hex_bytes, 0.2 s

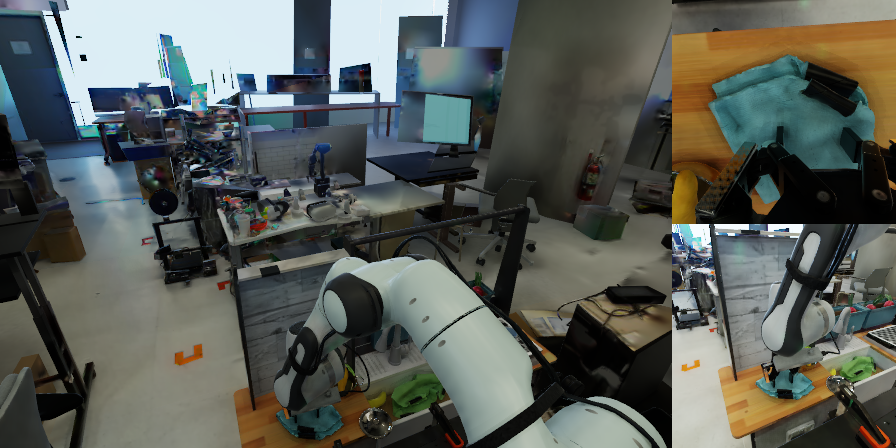R -89 981 714, 0 100 -1, -94 0 -33, 60. Camera 997, 0 43 90, 100 0 0

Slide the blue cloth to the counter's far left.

76C89A7FD8008008004A6
